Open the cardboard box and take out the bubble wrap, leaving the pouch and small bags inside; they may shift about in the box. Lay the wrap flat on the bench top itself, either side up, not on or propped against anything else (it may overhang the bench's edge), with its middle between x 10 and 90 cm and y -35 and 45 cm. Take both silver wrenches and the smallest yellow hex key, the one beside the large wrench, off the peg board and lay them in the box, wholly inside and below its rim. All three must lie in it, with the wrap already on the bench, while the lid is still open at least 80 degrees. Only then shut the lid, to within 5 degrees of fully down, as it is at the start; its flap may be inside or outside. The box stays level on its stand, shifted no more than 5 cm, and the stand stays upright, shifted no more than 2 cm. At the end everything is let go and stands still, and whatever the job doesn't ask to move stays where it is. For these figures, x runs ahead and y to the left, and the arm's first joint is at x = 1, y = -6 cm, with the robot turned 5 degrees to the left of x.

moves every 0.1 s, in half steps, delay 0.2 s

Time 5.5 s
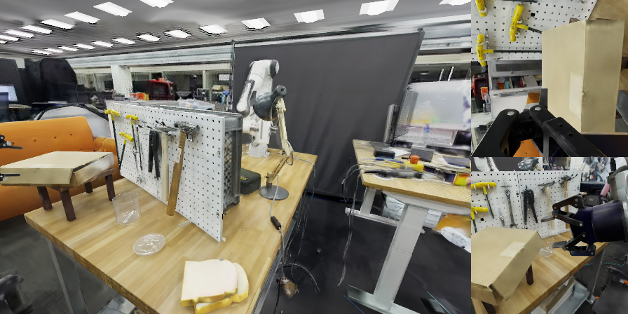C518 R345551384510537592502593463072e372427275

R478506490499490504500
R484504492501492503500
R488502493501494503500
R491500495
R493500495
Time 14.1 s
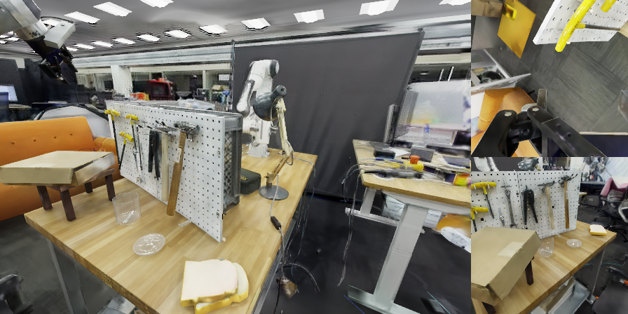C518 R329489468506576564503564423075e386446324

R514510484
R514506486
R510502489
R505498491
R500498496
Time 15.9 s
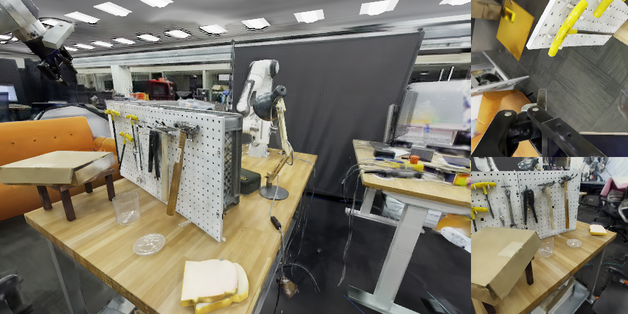C518 R331492465506576565502565424075e387441318

R524532400515502495500
R527532391515504493500
R529532387516504491500
R531532388518504492500
R528520412515504493500
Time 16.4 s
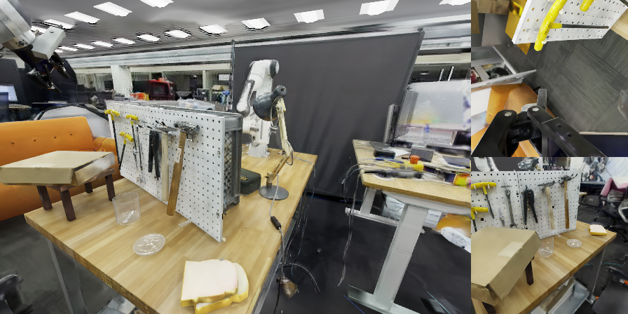C518 R331499451504571571501571429075e386434306

R530518413515504493500
R527516414517504494500
R526518407519502494500
R521512425515502495500
R523510421515502495500
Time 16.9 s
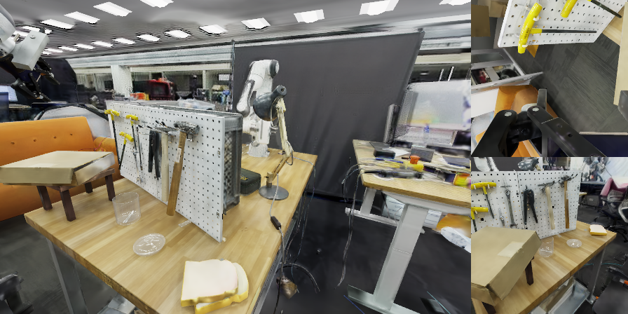C518 R334505436505564576501576435075e381429291

R521510420517502495500
R520514411520502497500
R517506430517502495500
R516508427517502495500
R512510426518500496500
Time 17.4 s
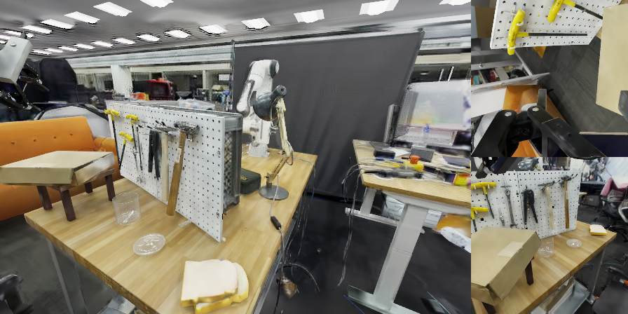C518 R337512421506559581501581441075e375427279

R511518419520500497500
R508508437518500496500
R505512440520502497500
R499516440522500498500
R496526435525500496500
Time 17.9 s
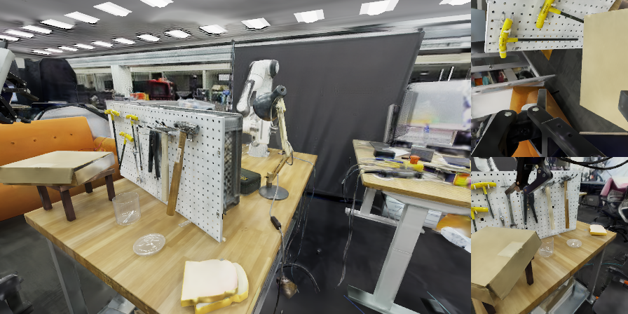C518 R340519408506553584501584447075e369427268

R495514451522500498500
R492518457524498498500
R492524459527498497500
R489538455527498497500
R483526464522496498500
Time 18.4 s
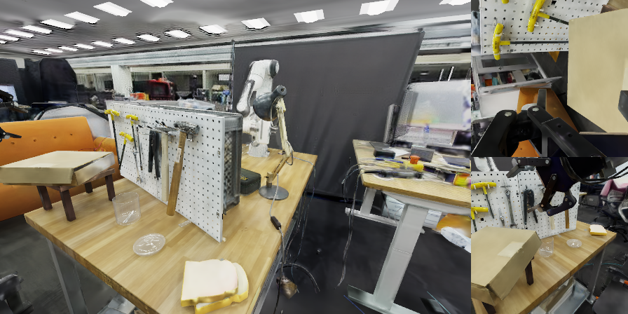C518 R341529397508546588500589454075e368428262

R480532467522494499500
R478538473523494500500
R475552469525494501500
R470542476521492501500
R468552484518492502500
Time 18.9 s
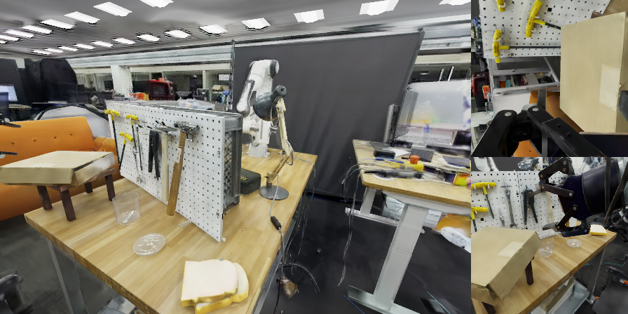C518 R343538389510537592501593463075e368428262

R464560493518492502500
R463574495518492502500
R462566499511492504500
R462572511509494505500
R461566524509496505500
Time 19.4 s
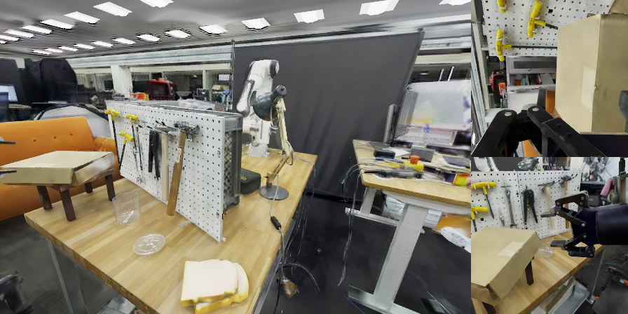C518 R343551383509526596503597474075e372428280

R464564529509496505500
R466562530505498504500
R466554530
R465534525
R465522525507496498500
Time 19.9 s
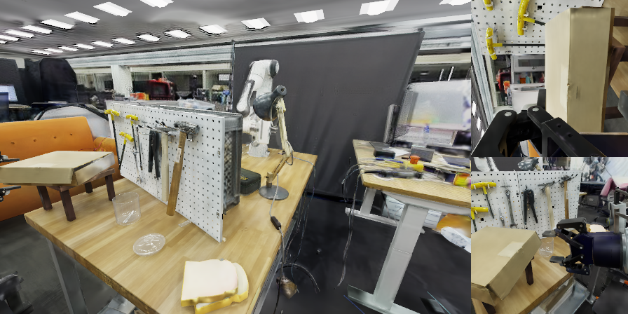C518 R343562384508523597500597477075e379435306

R465512525509494499500
R466510524510494497500
R468510524507494498500
R469510525507496498500
R469510525508496496500
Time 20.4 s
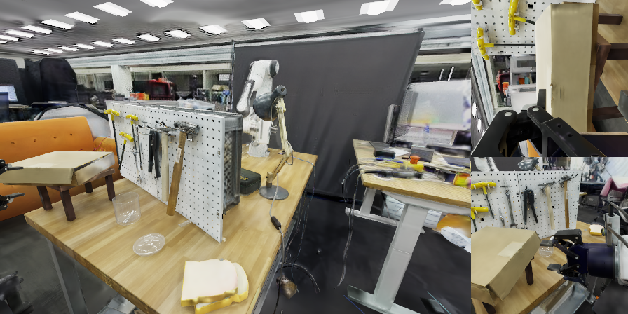C518 R342568385508523597499597477075e381441317

R472506524508496496500
R471502521508494496500
R472498519508494496500
R472492517508494496500
R472490517508496496500
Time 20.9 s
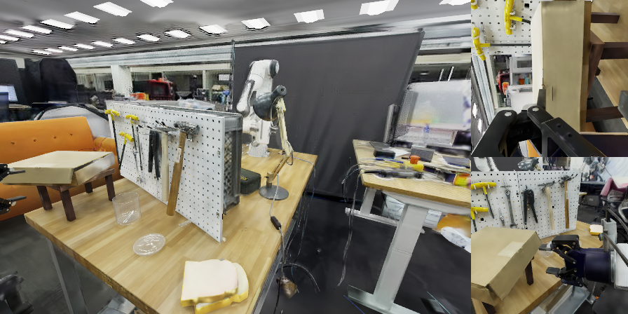C518 R341570386508522597499598478075e381444321

R472488517507496498500
R474488518507496498500
R477492515505496498500
R486496510
R494500504
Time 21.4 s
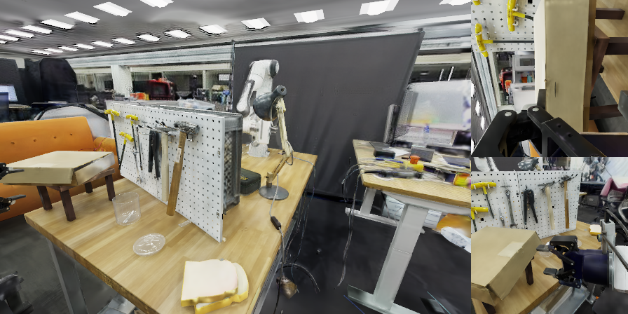C518 R339569388507520598500598480075e381445322

hold
hold
hold
hold
hold
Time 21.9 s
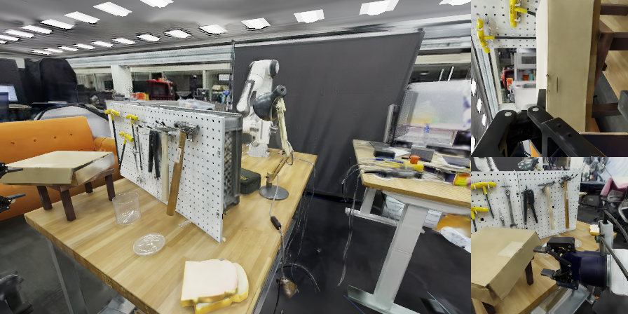C518 R338569389507519598501598481075e381446323

R501498515
R499498532
R500498551
R498502563
R497508565
R496510563
R497512544
R499512525493500502500e501502503
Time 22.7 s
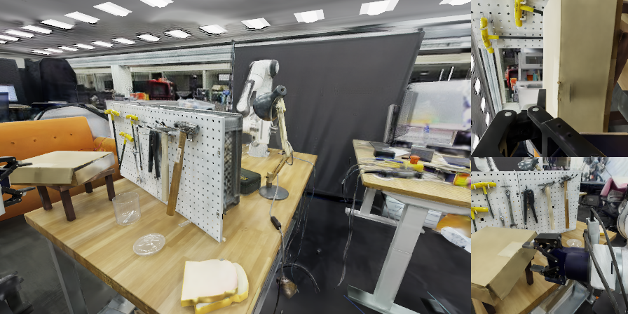C518 R338568399507516598501599483075e381446324

R500494506493500502494e498482478
R500472496493500502494
R500432496494500500485
R502396494494500500490
R506364502492500499483
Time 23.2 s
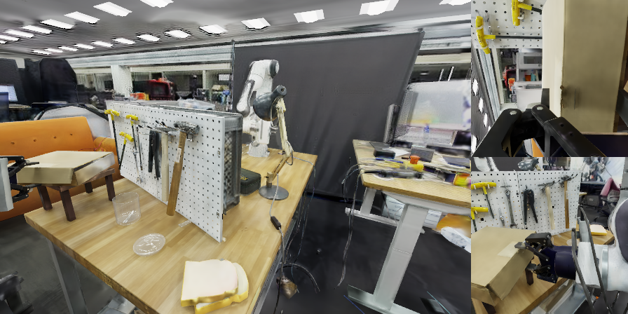C518 R337567402506519598501598481067e381444320

R512346509490500498491
R518338521488500498489
R517338534486502497500
R513344552486502497500
R508354565484502498500
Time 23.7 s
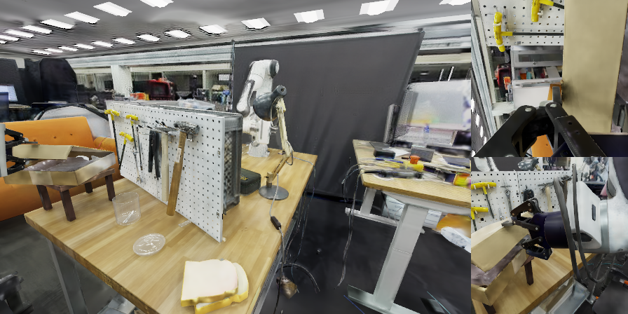C518 R336547407505525597501597475047e379432300

R504372581483502500500
R501388594480502501500
R499416596480502501500
R495440594480502503500
R490462584482500504500
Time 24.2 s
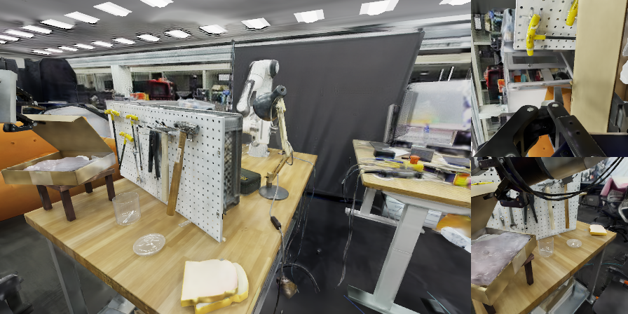C518 R337518423507533594504594467046e377427285

R488476585481500506495
R486482591480498508495
R485488582482498508500
R485490588480498508500
R485490593478498507500
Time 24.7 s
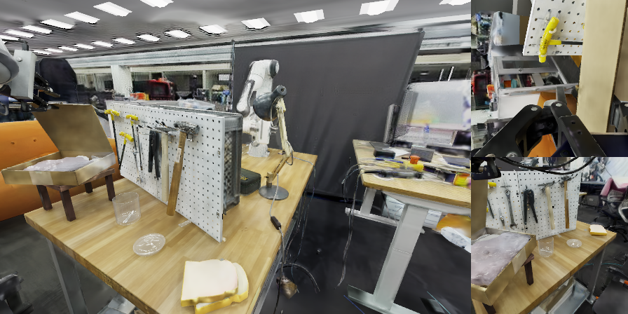C518 R337510438509540591504591459041e382430295

R484492579480496508500
R482494585478496509500
R481498591474496507500
R480498578478496507500
R477500585476496506500
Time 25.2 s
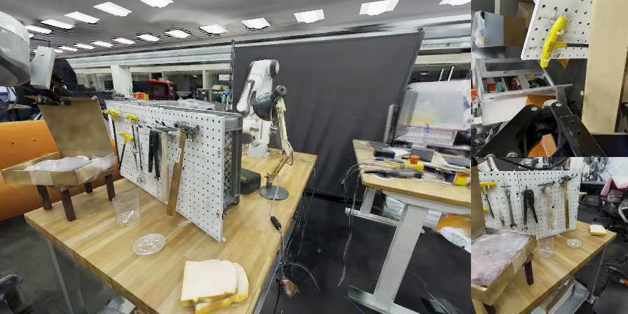C518 R338509451510550586504586449041e386434306

R478504590474498507500
R478504577476498506500
R477508585474498507500
R478514590472500507500
R479512575476500506500e493570576
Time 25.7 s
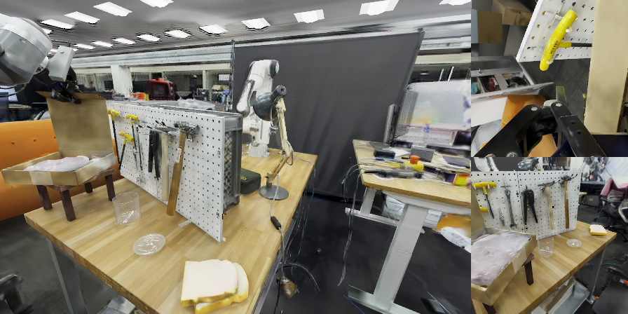C518 R337509466510563577505577436041e390443320

R478516577480500508500
R480520578480500508500
R482520577482500508500
R482520577482500508500
R486514556488502508500
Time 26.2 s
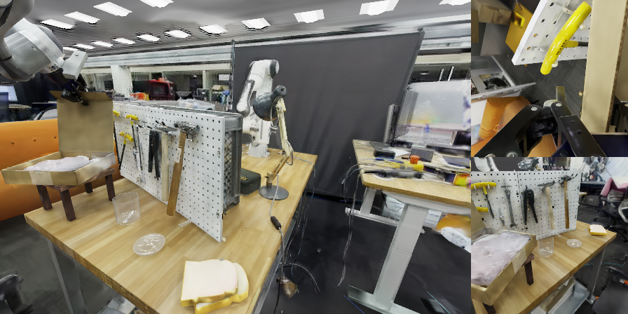C518 R336512477510572569506569427041e389453331

R486508538493502508500
R488500521495502507517
R491494512495502507517
R493490506498502506514
R495492502498500506505
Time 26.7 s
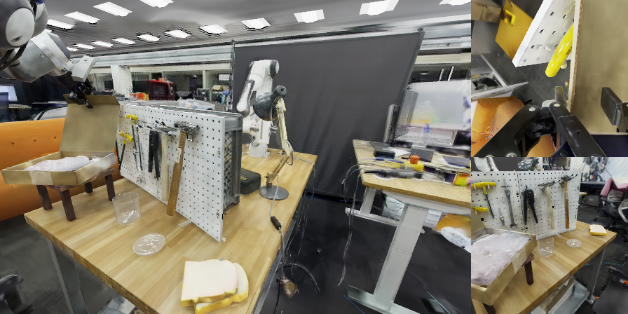C518 R335515484509576565505565424048e386463338

R496498500
hold
R499504497
R499502497
hold
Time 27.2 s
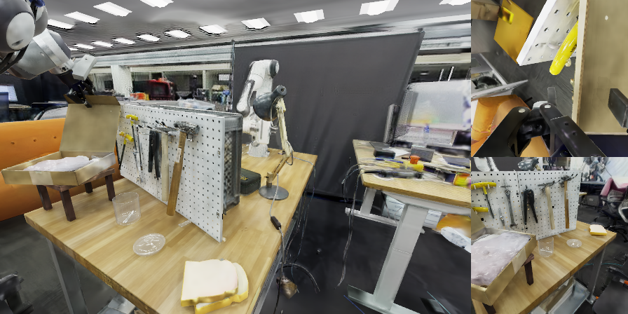C518 R334514485508576564503564423058e385464339

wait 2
R500486487500500500506
R498470476500500500506
R498442452501500498516
R501416428499502497511
R502402407500502496509
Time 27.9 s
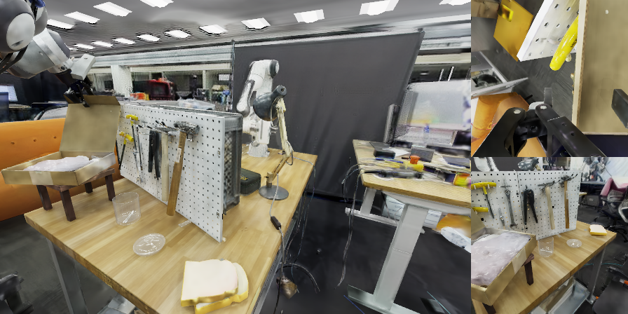C518 R332511484506576564502564423066e386461337

R507396394500502494500
R513418402499502491500
R517442414499504491500
R520474439498504493500
R521496461500504494500
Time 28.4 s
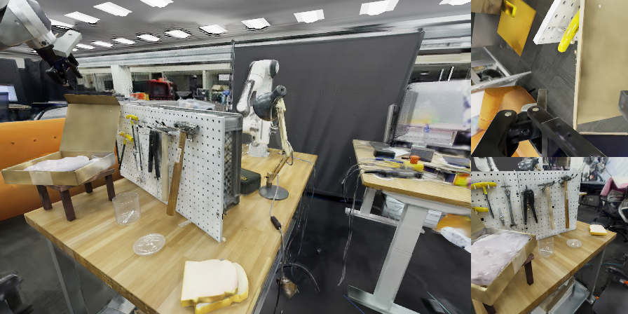C518 R329492472505576564502564423075e388451329

R522508474
R520510482
R516506485
R514500486
R510496489
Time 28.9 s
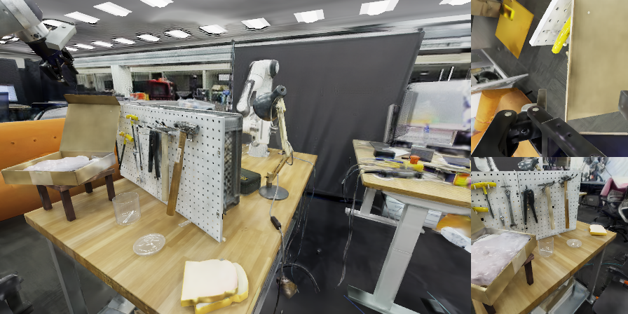C518 R330492468507577564504563423075e388447325

R505496491
R501498496
hold
hold
R500500504
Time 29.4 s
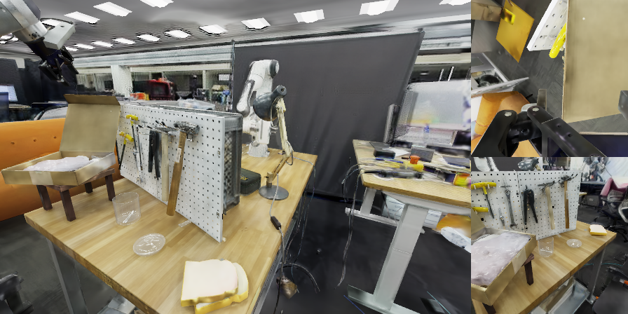C518 R332491466508576564503564423075e389445323

R500500506
R500498504
R499498504
R499498504
R499498504
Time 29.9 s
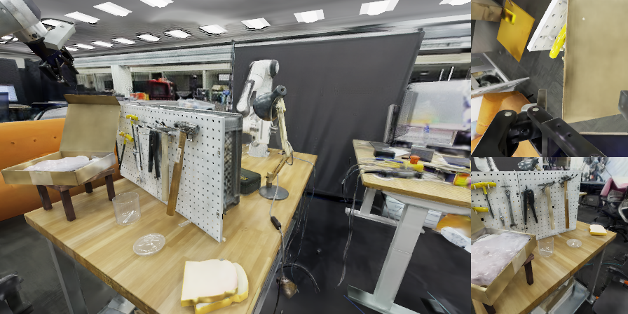C518 R332492466508576564503564423075e389445322

R499498504
R497508486490508503500
R495516468481516506500
R493532431464532512506
R490542400450544516506
R485548379442554519508
R483552372437560520500
R483558385445570522506
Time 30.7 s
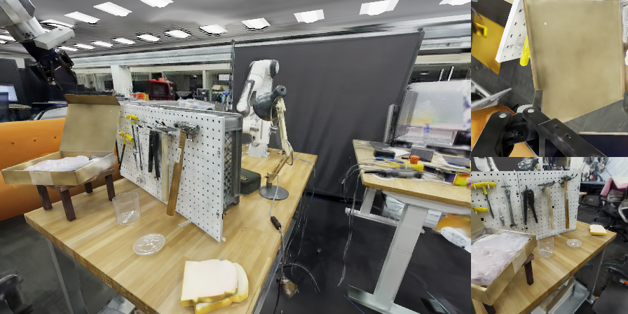C518 R332499454512589544482546413082e387445323

R482566404453576523500
R484576439471584521500
R488584464484588515500
R488584481496592511500
R488584487502594507500
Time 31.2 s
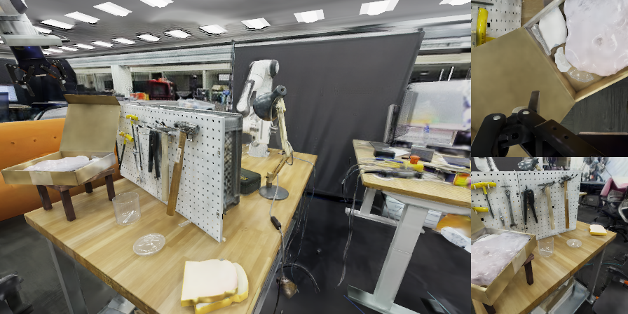C518 R330510437513598515435519426088e383446324

R486582491505594504500
R485580494509592505500
R485582499509592503500e470516512
R485582499511592504500e469518514
R486582497509592503500
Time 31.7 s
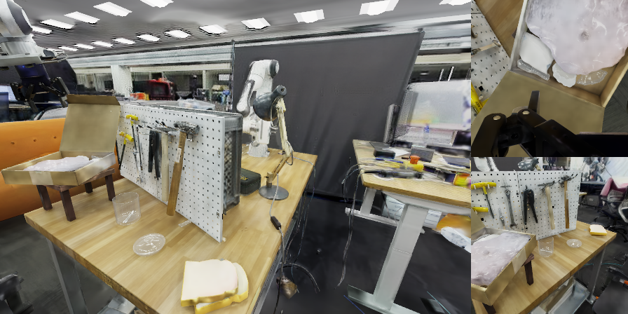C518 R329524436516598510404518479088e380450327

R484582496509592503500
R484584496509594503500
R484586496509594503500
R482584498509590503500
R482582498509588503500
